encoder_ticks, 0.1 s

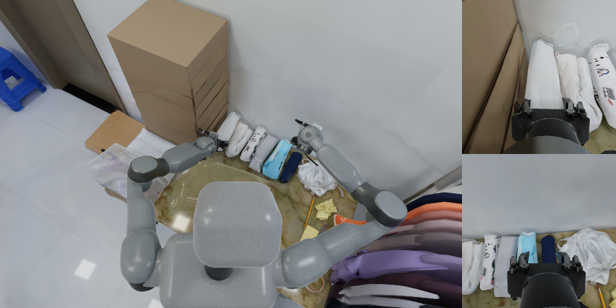R joints 26 25 -62 94 148 -20 66, 594 -378 224, 44 -12 -89, -49 -86 -12, 64. L joints -14 -75 79 -55 -96 18 -17, 736 3 66, 66 -28 -70, -46 -89 -8, 64. Camera -103 -16 1359, 50 -2 -87, 0 -100 2
2345,2333,1340,3122,3730,1819,2800,64,1892,1196,2946,1422,961,2258,1851,64

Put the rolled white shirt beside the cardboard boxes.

2345,2333,1340,3122,3730,1819,2800,64,1919,1177,2953,1467,971,2237,1868,24
